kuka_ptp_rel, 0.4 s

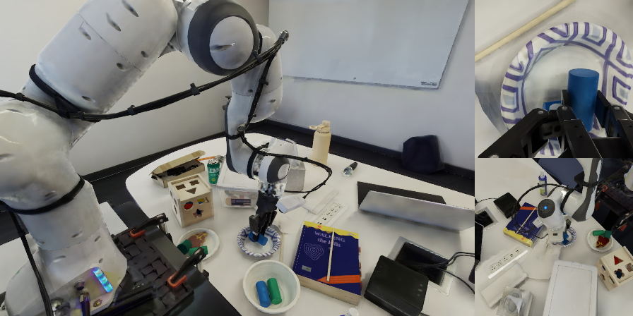R joints -28 50 15 -116 -29 142 -82, 459 -88 47, -32 -1 -95, -95 -4 32, 29. Camera -11 -472 650, 63 64 -44, 71 -71 -2

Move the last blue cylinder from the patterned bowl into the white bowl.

PTP_REL {A1 -5.60, A2 -16.43, A3 -0.32, A4 -19.47, A5 1.23, A6 19.75, A7 9.65}
GRIP(0.0)
